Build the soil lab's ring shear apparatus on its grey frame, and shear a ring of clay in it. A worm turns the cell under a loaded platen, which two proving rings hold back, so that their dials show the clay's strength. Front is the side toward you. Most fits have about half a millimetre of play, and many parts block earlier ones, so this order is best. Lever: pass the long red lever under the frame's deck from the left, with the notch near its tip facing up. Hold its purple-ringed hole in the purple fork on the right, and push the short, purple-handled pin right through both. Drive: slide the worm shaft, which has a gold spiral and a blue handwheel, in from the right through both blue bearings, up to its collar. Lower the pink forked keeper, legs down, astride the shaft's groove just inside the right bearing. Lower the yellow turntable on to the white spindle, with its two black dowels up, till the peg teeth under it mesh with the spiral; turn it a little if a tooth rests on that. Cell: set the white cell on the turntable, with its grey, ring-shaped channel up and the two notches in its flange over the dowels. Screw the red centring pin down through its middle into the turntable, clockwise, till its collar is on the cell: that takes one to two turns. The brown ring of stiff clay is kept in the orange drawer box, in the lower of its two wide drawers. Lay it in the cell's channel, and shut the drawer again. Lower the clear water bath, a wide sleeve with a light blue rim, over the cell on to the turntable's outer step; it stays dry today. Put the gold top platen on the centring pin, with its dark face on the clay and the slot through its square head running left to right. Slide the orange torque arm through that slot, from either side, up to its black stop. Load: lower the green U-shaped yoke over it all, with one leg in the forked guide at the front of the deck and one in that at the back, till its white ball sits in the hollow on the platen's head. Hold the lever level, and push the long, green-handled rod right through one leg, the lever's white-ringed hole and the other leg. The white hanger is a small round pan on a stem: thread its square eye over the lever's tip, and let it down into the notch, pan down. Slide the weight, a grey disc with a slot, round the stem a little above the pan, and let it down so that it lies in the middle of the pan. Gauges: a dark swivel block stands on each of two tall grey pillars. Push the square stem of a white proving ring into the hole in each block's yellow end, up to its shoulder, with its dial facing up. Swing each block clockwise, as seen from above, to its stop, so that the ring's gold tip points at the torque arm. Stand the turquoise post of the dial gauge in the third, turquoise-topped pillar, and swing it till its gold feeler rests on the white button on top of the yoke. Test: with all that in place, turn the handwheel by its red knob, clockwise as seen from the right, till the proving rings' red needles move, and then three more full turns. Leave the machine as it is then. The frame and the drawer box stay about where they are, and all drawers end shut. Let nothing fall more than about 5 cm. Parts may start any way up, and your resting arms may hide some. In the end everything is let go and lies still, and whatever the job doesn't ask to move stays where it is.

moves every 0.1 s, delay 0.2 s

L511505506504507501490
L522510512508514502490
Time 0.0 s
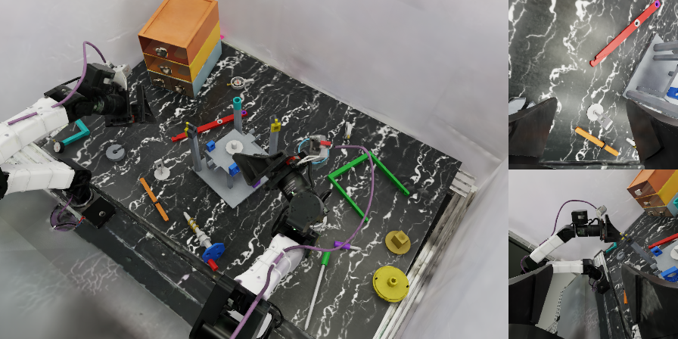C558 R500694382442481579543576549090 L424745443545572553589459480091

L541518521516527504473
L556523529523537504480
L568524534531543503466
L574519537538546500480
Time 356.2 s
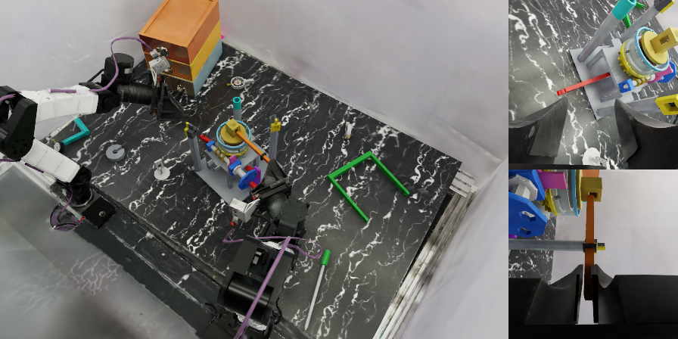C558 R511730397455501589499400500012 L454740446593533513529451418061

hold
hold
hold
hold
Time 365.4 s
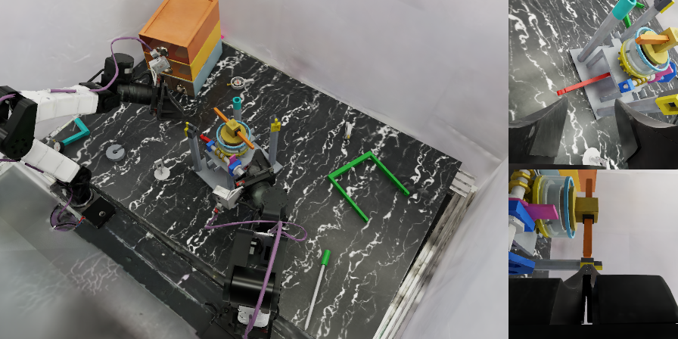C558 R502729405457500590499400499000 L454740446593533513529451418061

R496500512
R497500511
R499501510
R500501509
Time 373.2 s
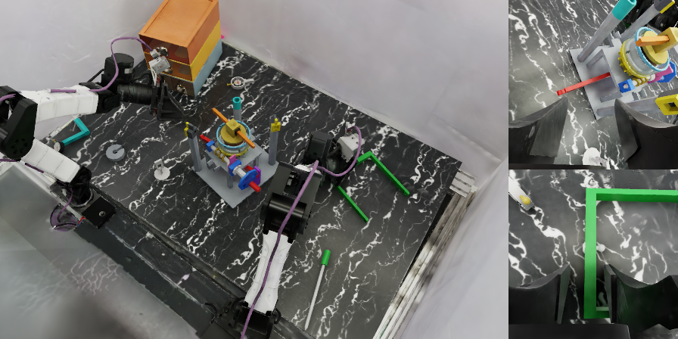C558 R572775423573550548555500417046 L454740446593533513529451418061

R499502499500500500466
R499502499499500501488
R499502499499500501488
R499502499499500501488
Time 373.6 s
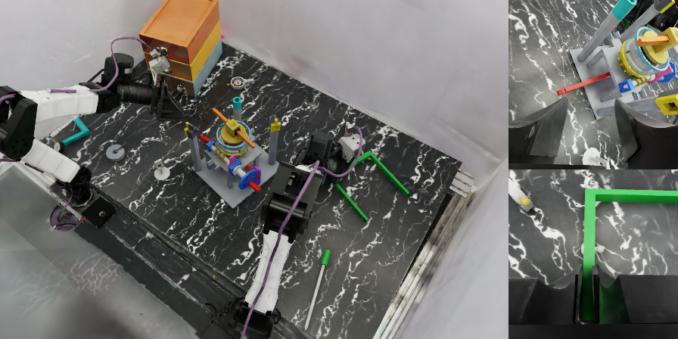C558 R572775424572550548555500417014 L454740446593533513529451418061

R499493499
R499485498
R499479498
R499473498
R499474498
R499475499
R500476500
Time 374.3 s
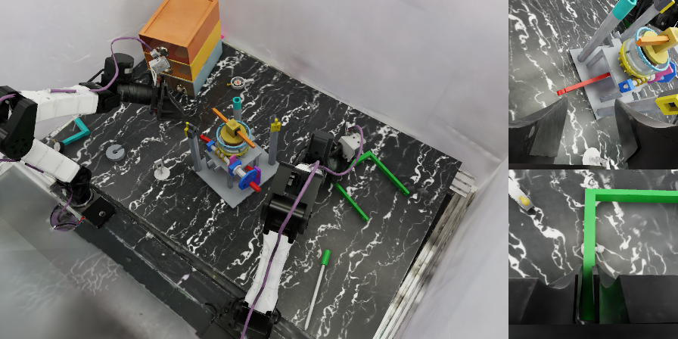C558 R572774423572551547556499417014 L454740446593533513529451418061

R501476501
R500476501
R501476501
R501477502503501498490
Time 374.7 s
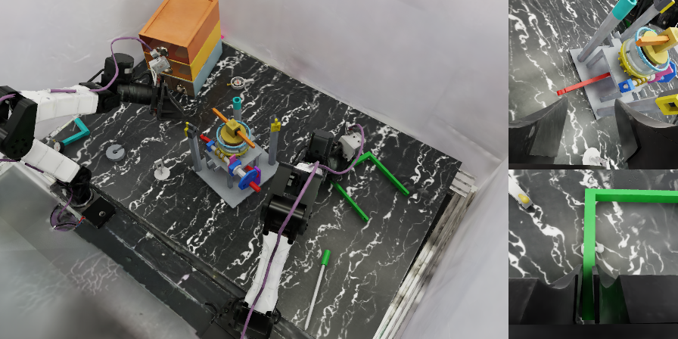C558 R572774423571553547556498417014 L454740446593533513529451418061

R502480504504501498490
R503485505504501498490
R503491504503501498490
R502497502
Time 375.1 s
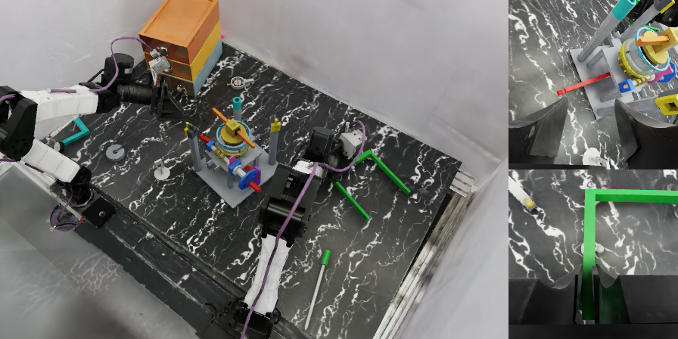C558 R571769422571553547556498417014 L454740446593533513529451418061

hold
hold
hold
hold
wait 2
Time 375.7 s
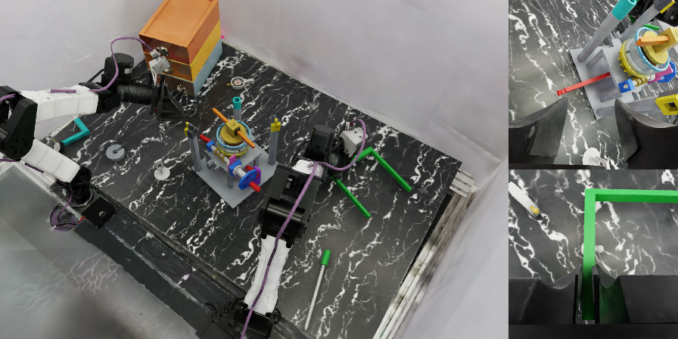C558 R572768423571551548556499417014 L454740446593533513529451418061

hold
R499503499
R499503499
R499504499
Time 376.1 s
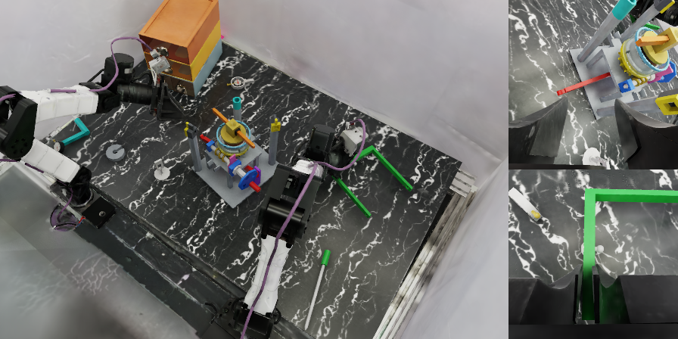C558 R572767423572550548555500417014 L454740446593533513529451418061

R499504499
R495493505502499501490
R491483510504498502490
R483463519509497504490
R477444526513496505490
R468424531519494506490
R461414533522492507490
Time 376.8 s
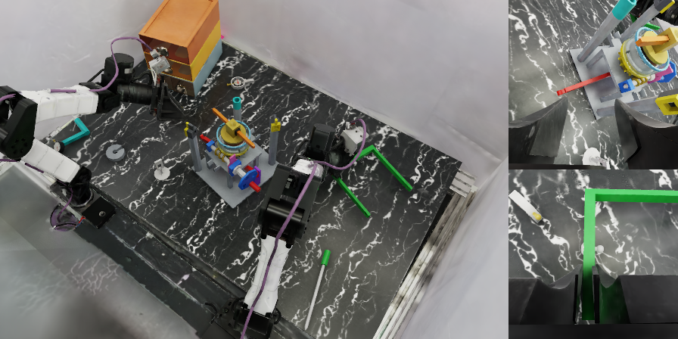C558 R572765424572550548554502416014 L454740446593533513529451418061

R455417526524492508490
R453423521523492509490
R450430514523491510490
R448432511524491510490
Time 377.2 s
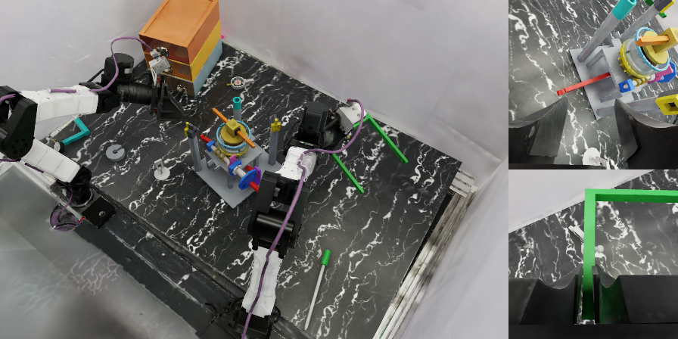C558 R563740433569539561557522421014 L454740446593533513529451418061

R444432507525490510490
R442433503526489510490
R438439500525488510490
R437444498524487510490
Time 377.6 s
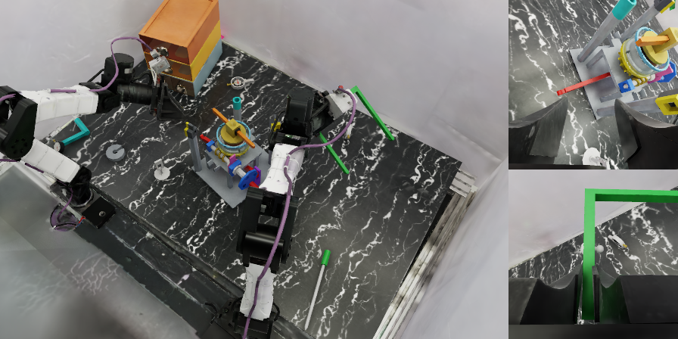C558 R550718435563526573559544432014 L454740446593533513529451418061

R435448497523486511490
R433450496522486512490
R432451493520485514490
R431452491519485515490
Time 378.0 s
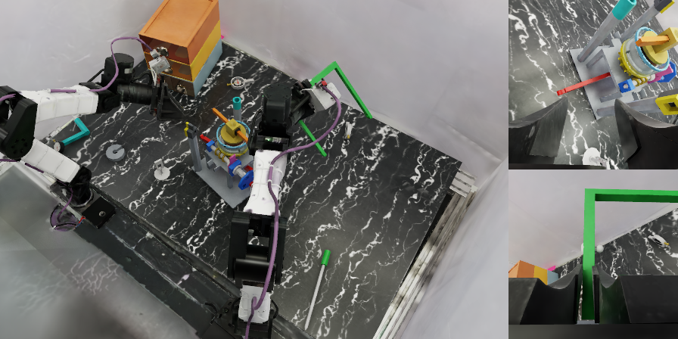C558 R533699434554512583561563451014 L454740446593533513529451418061

R431457487517485518490
R431460485516485520490
R436469484514486524490
R442478483512487527490
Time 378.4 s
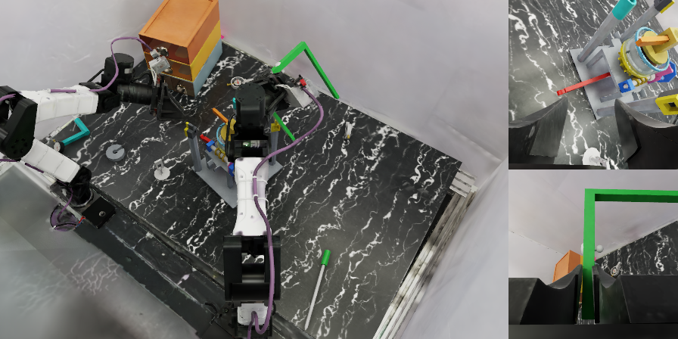C558 R512683431542500591556578474014 L454740446593533513529451418061

R452492485509489528490
R460504486506491529490
R468519488504493530490
R473529490504494530490
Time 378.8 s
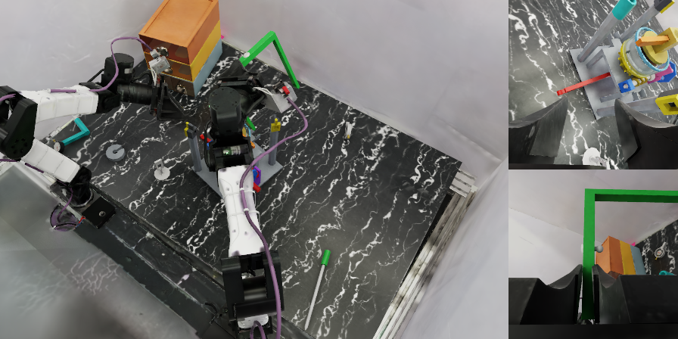C558 R496672425532494595538592493014 L454740446593533513529451418061

R480532492503496527490
R485527494504497524490
R490514496505497517490
R493504497505498512490
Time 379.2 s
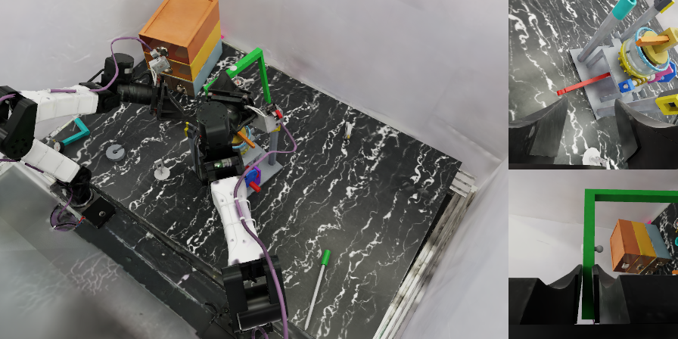C558 R489679421530499596513599497014 L454740446593533513529451418061

R494499498504497507490
R493499499502497504490
R493502500501497502490
R492505501500497501490
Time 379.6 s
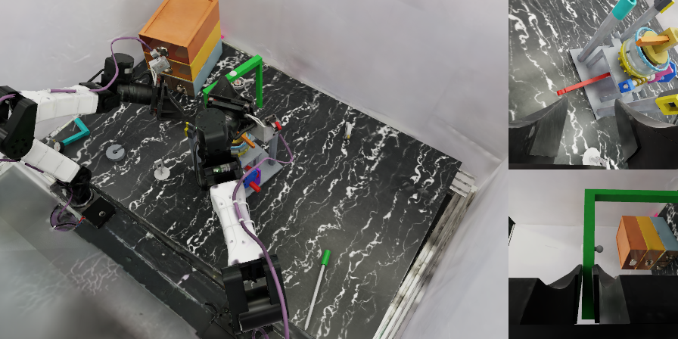C558 R489681420531499595502600500014 L454740446593533513529451418061

R493506501499497501490
R494506501499497500490
R496505501
R497504501
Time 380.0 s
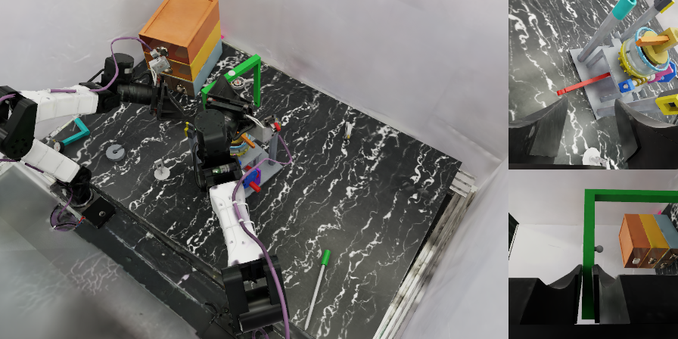C558 R488681420530498595501600502014 L454740446593533513529451418061

R498502501
hold
hold
hold
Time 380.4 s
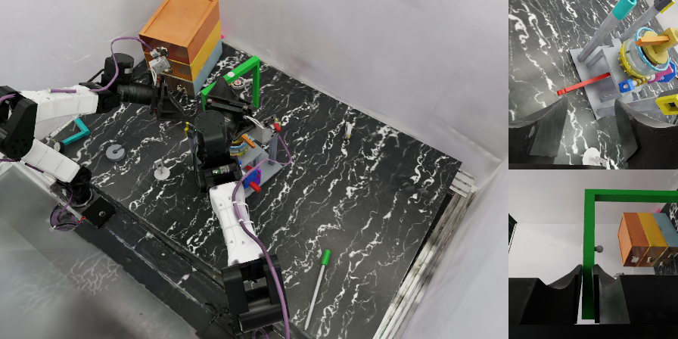C558 R488682420529499596501600501014 L454740446593533513529451418061

hold
hold
hold
R501508500
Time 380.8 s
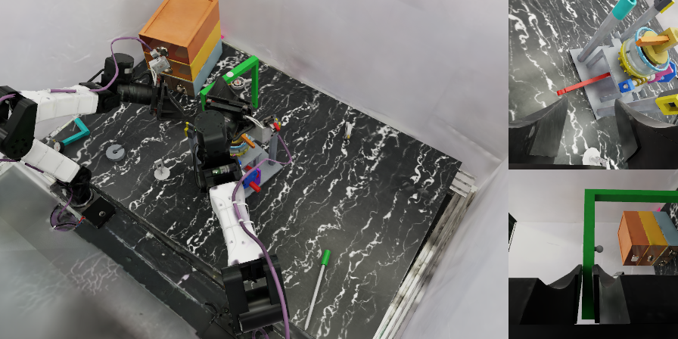C558 R487682420528499596501600501014 L454740446593533513529451418061

R500516499500501501490
R500529500
R501538500
R500540501
R500537502
R499527503
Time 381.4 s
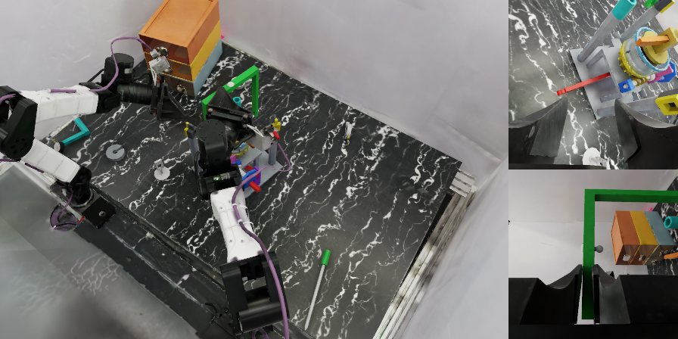C558 R487691420528501596501600499014 L454740446593533513529451418061

R499523503
R499518503503501501490
R499517502
R499517503
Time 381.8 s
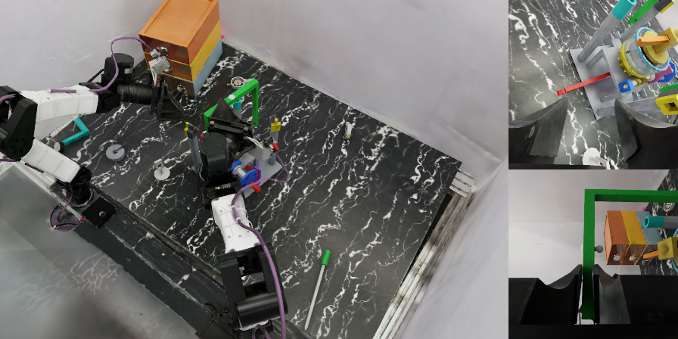C558 R487700420528500596501600499014 L454740446593533513529451418061

R499516502
R499514502
R499514502
R499513502
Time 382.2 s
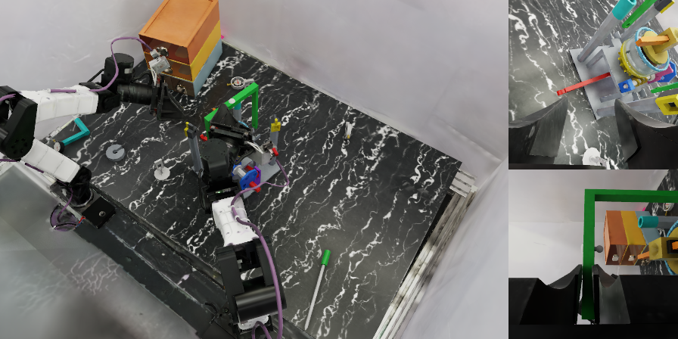C558 R487704420528499596500600501014 L454740446593533513529451418061

R499513502
R500512501
R499512501
R499514501
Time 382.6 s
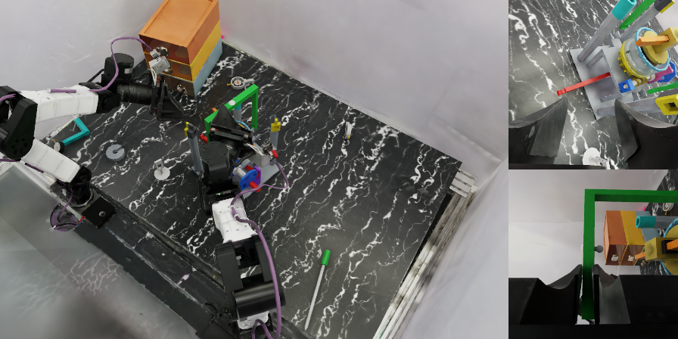C558 R487706420528498596500600502014 L454740446593533513529451418061

R499512502
R499512502
R499510502
R499509502
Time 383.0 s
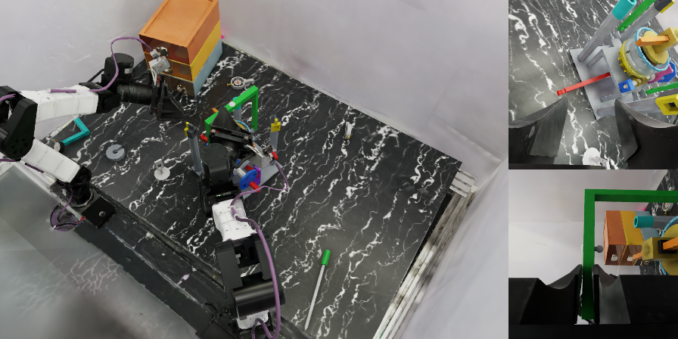C558 R487707420528497596500600503014 L454740446593533513529451418061

R499509502
R499510501
R500509501
R501506500
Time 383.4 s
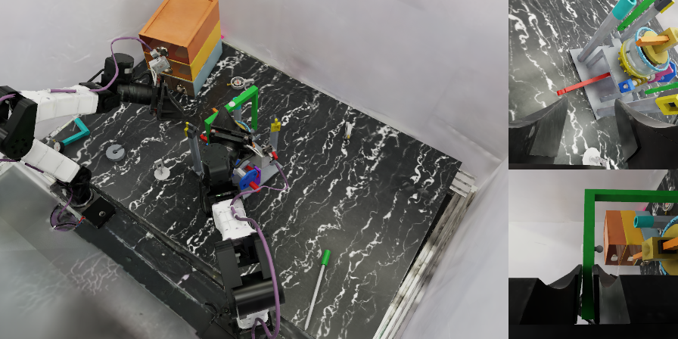C558 R487707420528497596500600503014 L454740446593533513529451418061

R502502500
R502500500
hold
hold
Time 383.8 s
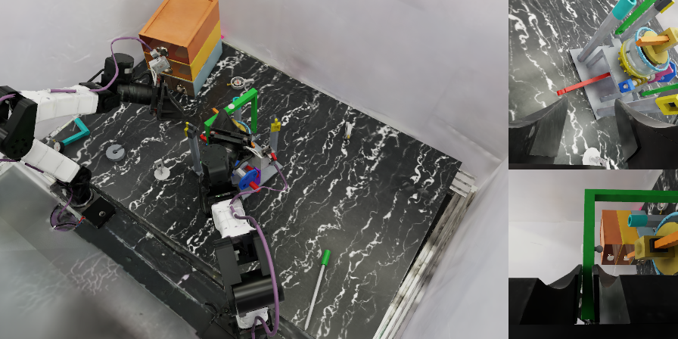C558 R487709420528499596500600501014 L454740446593533513529451418061

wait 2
R500501500
R501502500
R501504500
R501505500
R500505501
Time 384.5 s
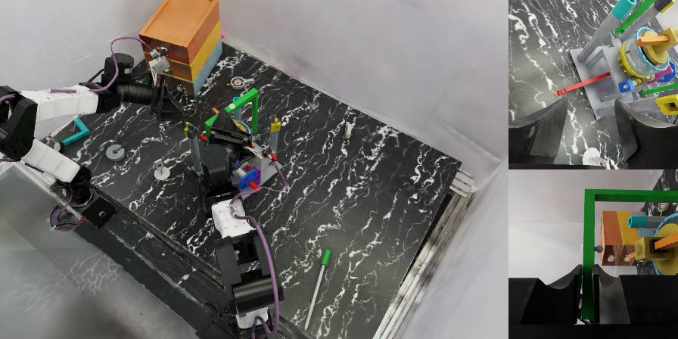C558 R487709420529499596500600501014 L454740446593533513529451418061

R500504501
R501502501
R501502500500499501490
R501502500
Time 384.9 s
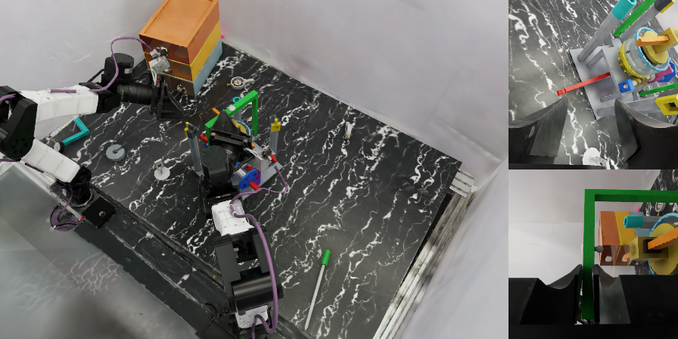C558 R487711420529499596500600501014 L454740446593533513529451418061

R500502500
R499503500
R499503501
R500503501
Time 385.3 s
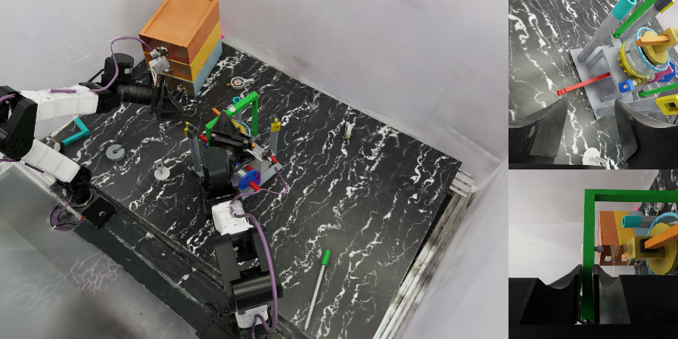C558 R487712420529500596500600501014 L454740446593533513529451418061

R500502501
R500503501
R500504501
R500504501
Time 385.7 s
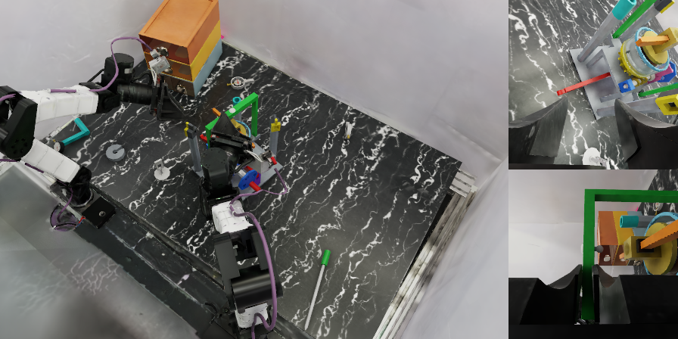C558 R487713420529500596500600500014 L454740446593533513529451418061

R500502500
hold
hold
hold
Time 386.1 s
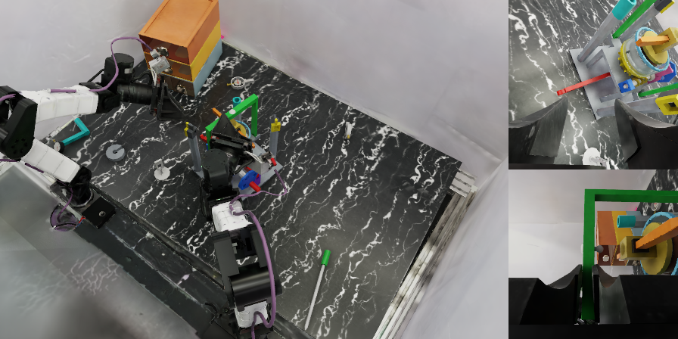C558 R487714420529500596499600500014 L454740446593533513529451418061

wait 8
R500505500
R500511500501500500490
R500512501
R499515502
R499515503
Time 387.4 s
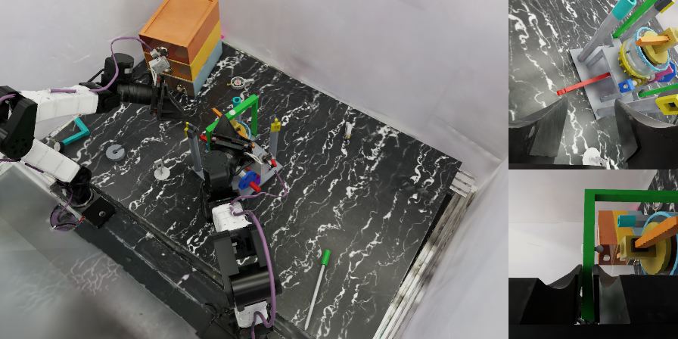C558 R487715420528499596499600502014 L454740446593533513529451418061

R500511502
R500509502
R500507502
R500508502
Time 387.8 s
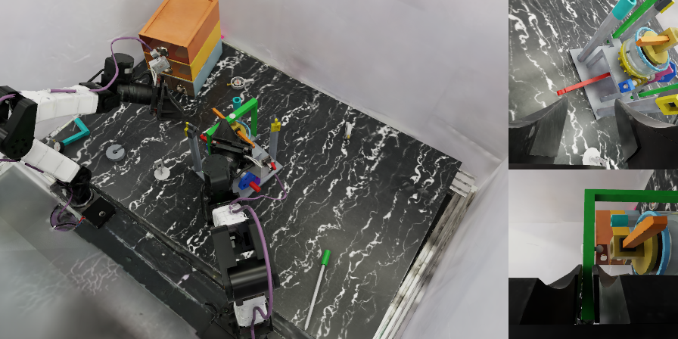C558 R487718420528499596499600502014 L454740446593533513529451418061

R500508502
R500509502
R500508502
R500509502
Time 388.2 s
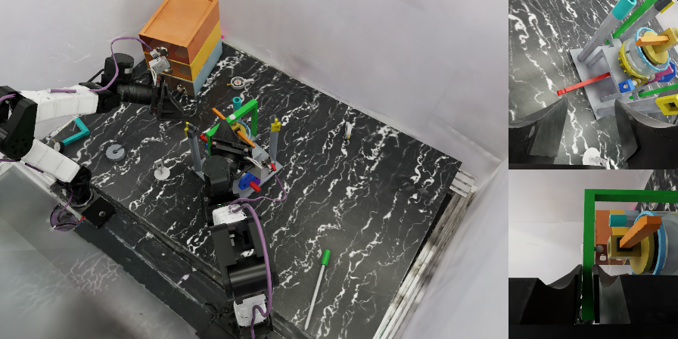C558 R487719420528498596499600502014 L454740446593533513529451418061

R501509502
R500509502
R500510502
R500509502
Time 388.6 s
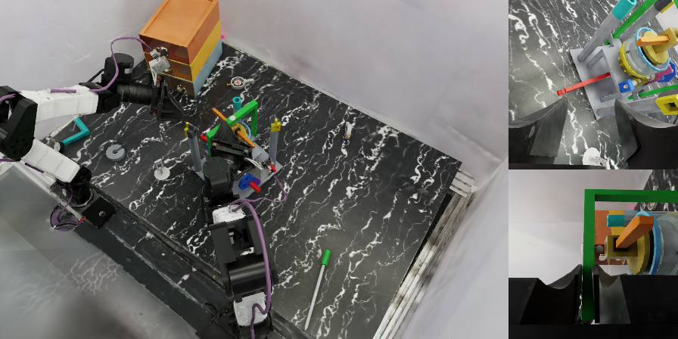C558 R487720420528498596499600502014 L454740446593533513529451418061

R501508502
R501506502
R500505502
R500505502
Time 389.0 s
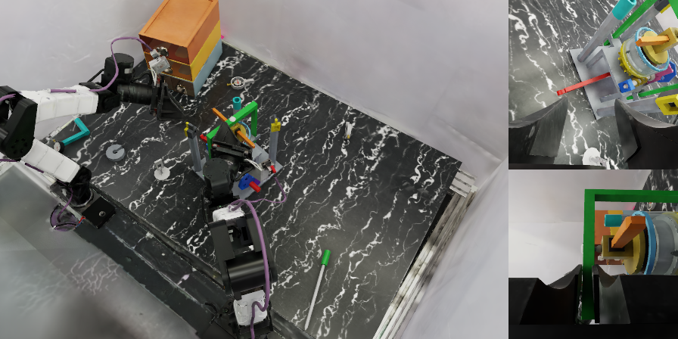C558 R487721420528498596499600502014 L454740446593533513529451418061

R500504502
R501503501
R501502501
R501502501
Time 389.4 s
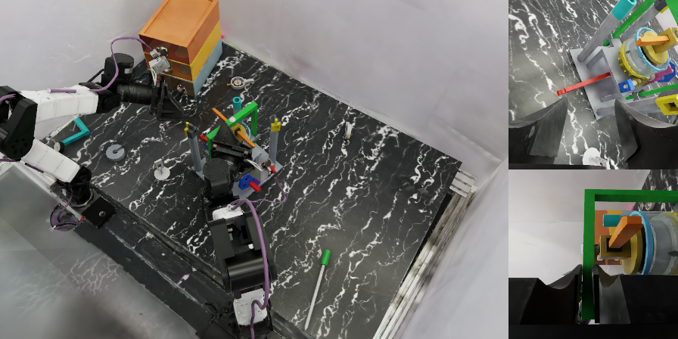C558 R487722420528499596499600502014 L454740446593533513529451418061

hold
hold
R500501500500500499516
R500501500500500499516
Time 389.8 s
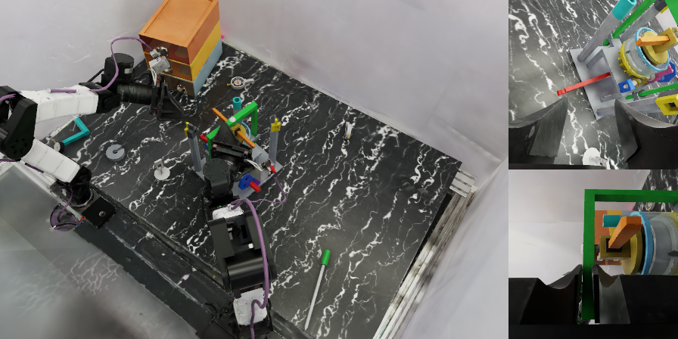C558 R487722420528498596499600502014 L454740446593533513529451418061

R500501500500500499515
hold
hold
R500502500
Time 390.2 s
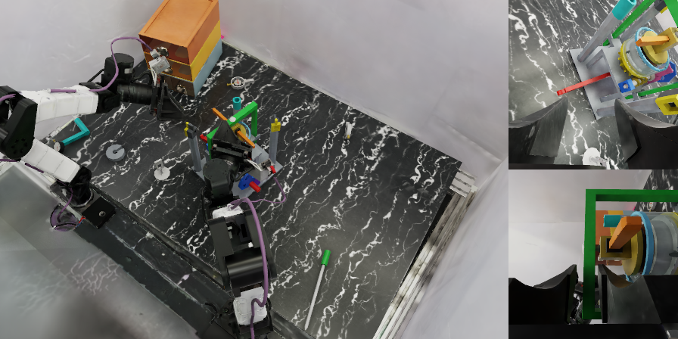C558 R487722420528497596499600503028 L454740446593533513529451418061

R500502500
R499502488
R498503477
R499502469497500498500
R500495466497499497500
R505497468493499494500
R510503469489498490500
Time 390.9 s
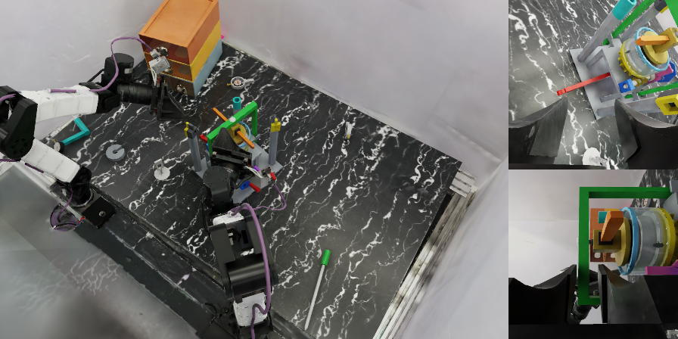C558 R487724415527499596500600501029 L454740446593533513529451418061

R516517460480496485500
R521530452473494480500
R527547443466493477500
R530561440461493475500
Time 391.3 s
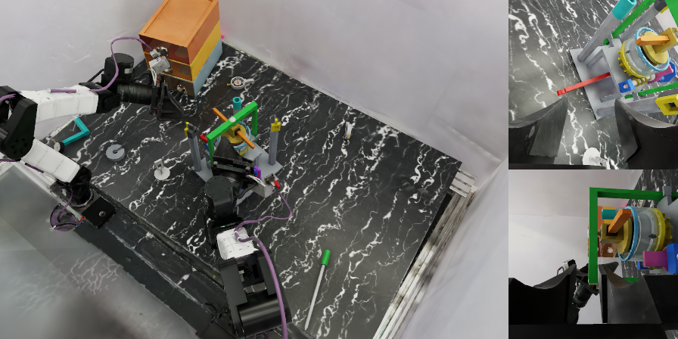C558 R489720405525503597507600496029 L454740446593533513529451418061

R530578439455492473505
R531587439450492473505
R534585442447491473506
R535579444446491474500
